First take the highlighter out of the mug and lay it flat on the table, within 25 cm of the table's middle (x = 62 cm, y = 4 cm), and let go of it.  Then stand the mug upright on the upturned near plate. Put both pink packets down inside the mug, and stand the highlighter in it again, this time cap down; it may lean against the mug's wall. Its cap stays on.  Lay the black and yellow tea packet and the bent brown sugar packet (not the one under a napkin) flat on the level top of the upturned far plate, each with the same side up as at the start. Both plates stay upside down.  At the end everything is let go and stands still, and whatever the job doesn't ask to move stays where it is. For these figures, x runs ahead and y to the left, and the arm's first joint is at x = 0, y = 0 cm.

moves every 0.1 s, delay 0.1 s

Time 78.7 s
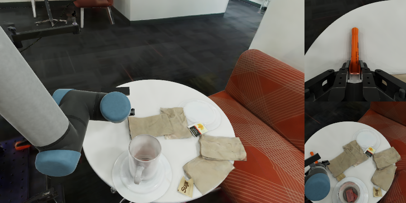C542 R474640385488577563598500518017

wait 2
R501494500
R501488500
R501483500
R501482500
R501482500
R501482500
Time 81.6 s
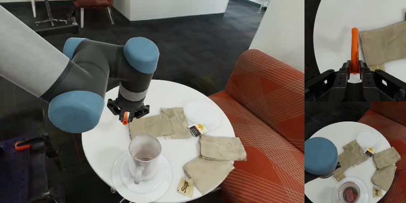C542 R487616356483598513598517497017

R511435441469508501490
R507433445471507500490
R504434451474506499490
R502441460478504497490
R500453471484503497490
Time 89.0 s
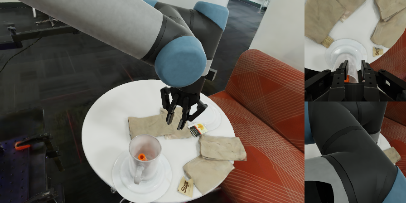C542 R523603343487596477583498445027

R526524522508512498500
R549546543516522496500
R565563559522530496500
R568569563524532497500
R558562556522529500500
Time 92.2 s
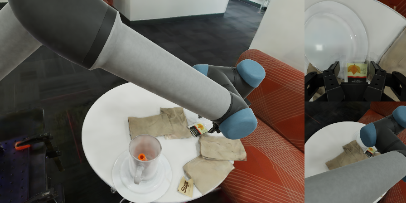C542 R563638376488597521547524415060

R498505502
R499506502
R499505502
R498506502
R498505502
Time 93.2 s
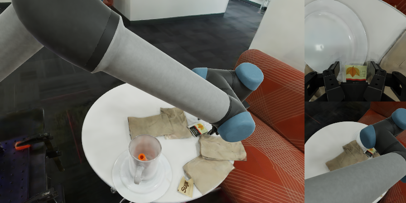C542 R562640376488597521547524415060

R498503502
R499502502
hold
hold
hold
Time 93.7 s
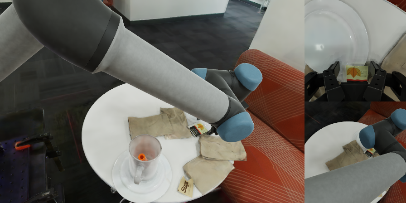C542 R562641377488597521547524415060

R500500500500499500479
R500500500500499500479
R500500500500500500481
R500500500500500500491
R500500500500500500491
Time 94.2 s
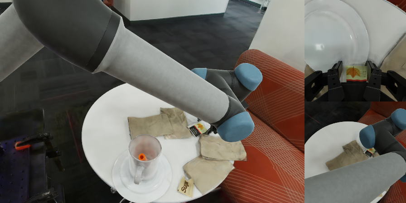C542 R562641377488597521548524415048

R500500500500500500491
hold
hold
hold
hold
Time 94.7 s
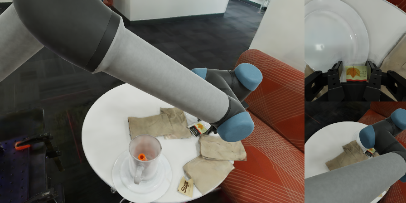C542 R562641377488597521548524415048

R500494500
R500488500
R500483500
R501480500
R502479500
R502477500
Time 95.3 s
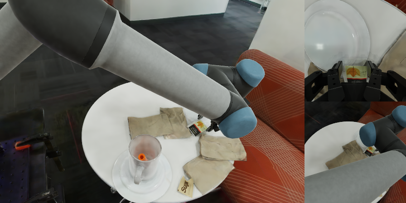C542 R561636377487597521547525415048

R502483500
R502488500
R503494500
R503494500
R502496500
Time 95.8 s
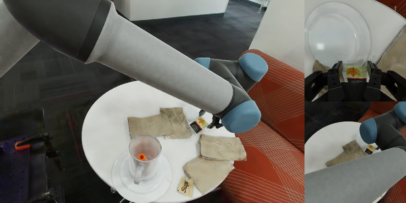C542 R562633377488597521548524415048

R501497500
hold
hold
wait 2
R502501517496495498490
R506502556488484492490
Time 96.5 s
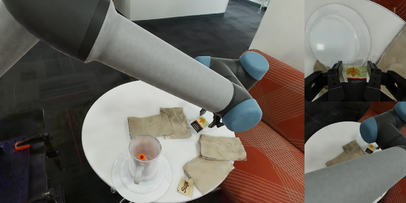C542 R562632378488597520548523416048

R507502593482474487490
R502502592483476487490
R499502551491487493490
R497504515497496499490
R499506499
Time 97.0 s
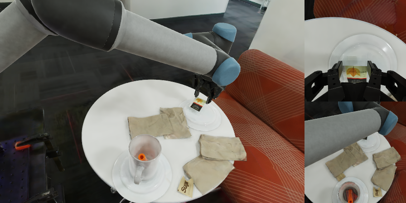C542 R563631406501600500571500430048

R499506499
R499506499
R499506499
R500505499
R500503499
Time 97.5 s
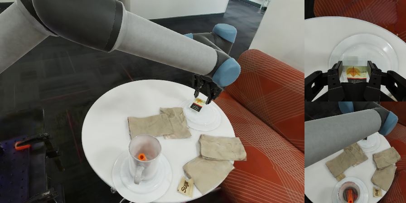C542 R563632406500600500571500430048

hold
hold
hold
R500507500
R499520501
R499525501
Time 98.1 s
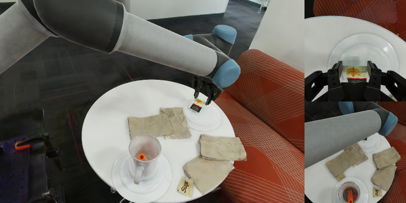C542 R563634406500600500571500430048

R498517501
R498506501
R498501501
hold
hold
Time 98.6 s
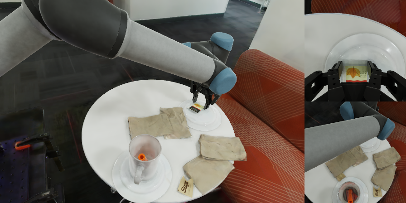C542 R563639406499600500571500430048

hold
R500500501500500500514
R500500501500500500514
R500499501500500500514
hold
hold
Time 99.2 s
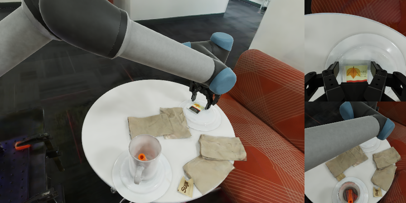C542 R563639406499600500571500430062

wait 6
R500494500
R500488500
R500483500
R501481500
R501480500
R501486500
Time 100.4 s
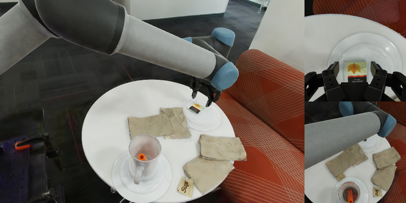C542 R563633406499600500571501430062

R501492500
R501497500
R501497500
R501497500
R501498500
hold
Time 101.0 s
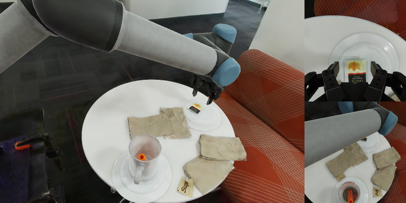C542 R563632406499600500571500430062

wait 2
R501499494
R502499479500498499500
R503500457500495500500
R502501433500492500500
R498502415500491500500
R492503402500489500500
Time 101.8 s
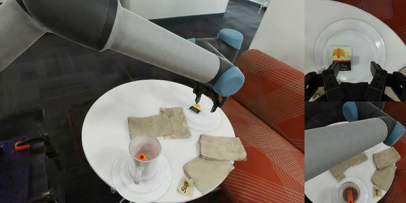C542 R564631386500600500577500436062

R484503395500488500500
R474504392500487500500
R464504395500487500500
R458504402500487500500
R454504413500488501500
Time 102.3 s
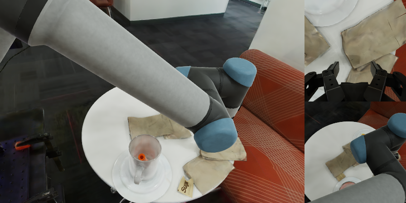C542 R553632340500600500588500453062

R453504426500490500500
R456505441500491500500
R465504457500493500500
R477503473500496501500
R489502488
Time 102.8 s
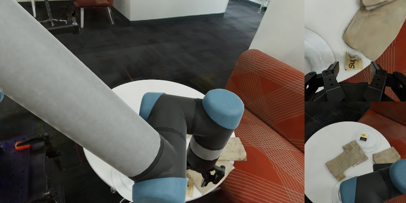C542 R536633315500600500594500465062

R496502496
R498502499
R498502499
R499501499
hold
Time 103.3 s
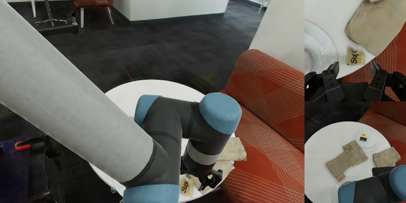C542 R535634314500600500594500465062

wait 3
R500504500500500500490
R501507501500499500490
R502510502500499500491
R502510502
R502509502
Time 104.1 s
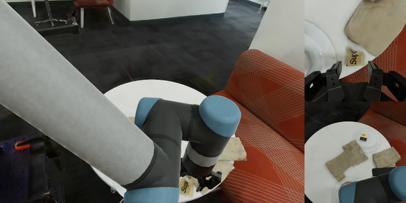C542 R536636314500600500594500465052

R502507502
R502507503
R502506503
R501506503
R501505502
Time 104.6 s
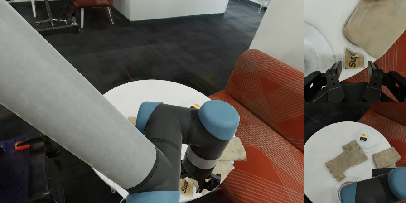C542 R536638315500600500594500465052

R500506502
R500506503
R500505503
R500505502
R500505502
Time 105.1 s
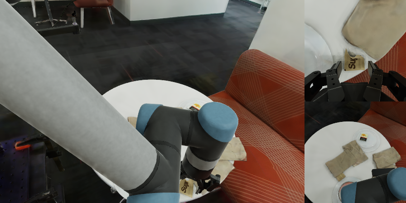C542 R536640315500600500594500465052

R500505502
R500505502
R500505502
R499505502
R499504502
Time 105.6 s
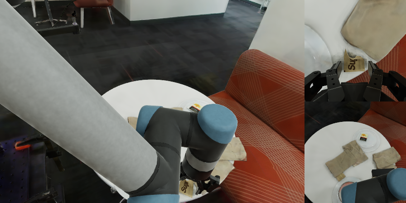C542 R536641315500600500594500465052

R499505502
R500505502
R500505502
R499503502
R499502502
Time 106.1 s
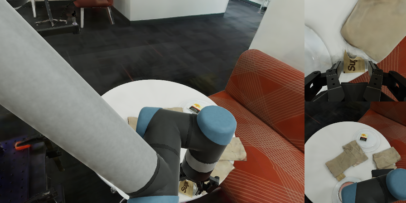C542 R536642315500600500594500465052

R500502502
R500502502
hold
hold
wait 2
R500500500500500500475
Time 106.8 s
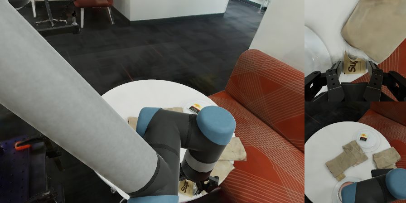C542 R536643315500600500594500465052

R500500500500500500475
R500500500500500500477
R500500500500500500488
R500500500500500500488
R500500500500500500488
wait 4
R500494500
R500488500
R500483500
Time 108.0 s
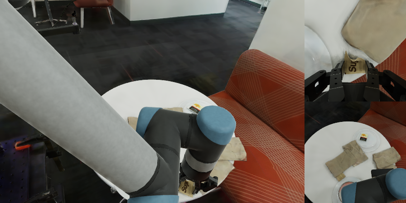C542 R536641315499600500594501465039

R501481500
R502480500
R502479500
R502486500
R502491499
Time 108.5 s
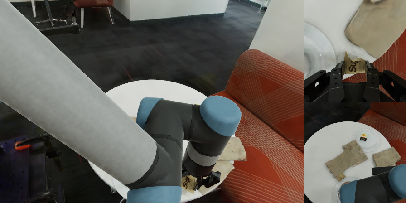C542 R536635315499600500594501465039

R502496499
R502496499
R502496499
R502496499
R501497500
hold
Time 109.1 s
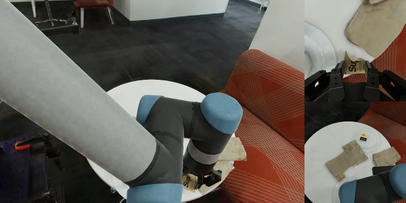C542 R536634315500600500594500465039

hold
hold
R505500504500497500490
R517499516500490500490
R534499535500480500490
R547500556500470500490
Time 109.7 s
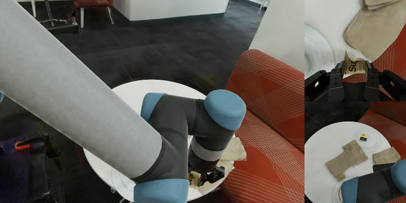C542 R542633320500600500597500475039

R554502574500463501490
R554503590500458501490
R549504601500456501490
R539505606500456500490
R528506603500458501490
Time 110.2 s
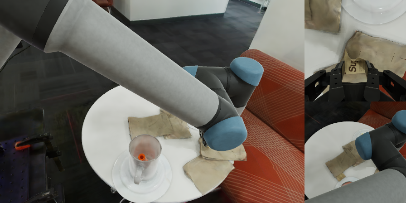C542 R564632360500600500593500538039

R517507593500464501490
R509507575500471501490
R503507549500482500490
R500506522500492501490
R498506506
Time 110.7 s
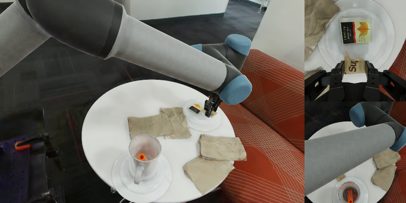C542 R569633389501600500571499571039

R498505501
R499506501
R499506500
R499504500
hold
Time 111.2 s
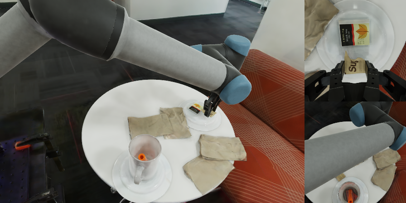C542 R569634389500600500571500571039

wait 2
R500505500
R500514500
R500518500
R499512500
R499504500
hold
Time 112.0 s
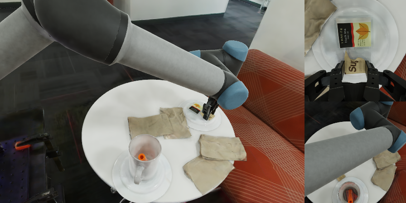C542 R569638389499600500571500571039

hold
hold
R500500500500500500515
R500500500500500500515
R500500500500500500515
R500500500500500500506
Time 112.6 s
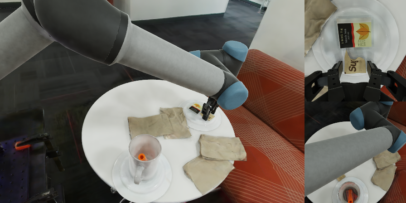C542 R569638389499600500571500571054

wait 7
R500494500
R500488500
R500483500
R501480500
R502479500
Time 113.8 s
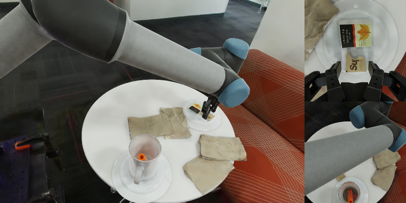C542 R568635389499600500571501571054

R502478501
R502484501
R502489501
R503493500
R503494500
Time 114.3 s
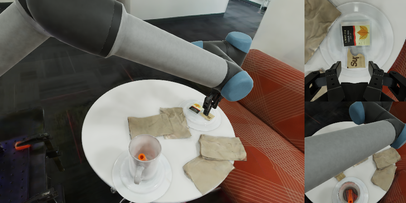C542 R568631389499600500571501571054

R502495500
R501498500
hold
hold
hold
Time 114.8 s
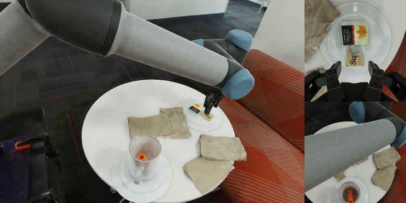C542 R569629390499600500571500571054

R494494503
R477478512
R452456523
R427439531
R407431531
R394432527
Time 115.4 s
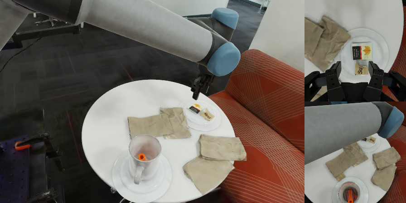C542 R546610398500600500571500571054

R389440520
R396451513
R414466506
R443481502
R473493500
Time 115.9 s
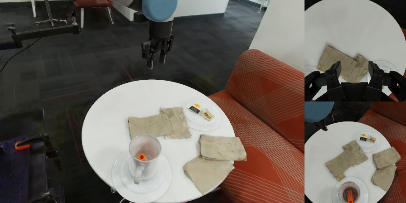C542 R505589403500600500571500571054

R492500500
R498503500
R498503500
R498503500
R498503500
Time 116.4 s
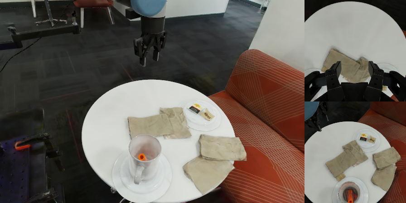C542 R503588403500600500571500571054

R499502500
hold
hold
hold
hold
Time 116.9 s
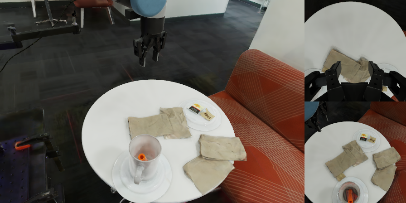C542 R503589403500600500571500571054

hold
hold
hold
hold
hold
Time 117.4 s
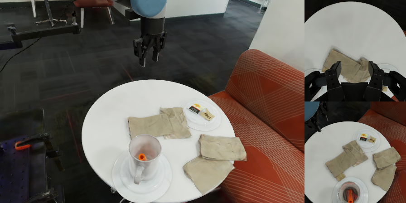C542 R503589403500600500571500571054

done
